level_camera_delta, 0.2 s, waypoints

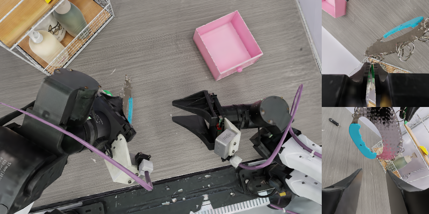R 38 558 89, -100 -2 -9, -5 -73 68, 43. L -92 478 90, 44 85 27, -59 51 -63, 4. Camera 764, 0 98 18, 100 0 0

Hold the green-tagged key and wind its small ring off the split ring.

R500500500500500500501 L500500500500500500496
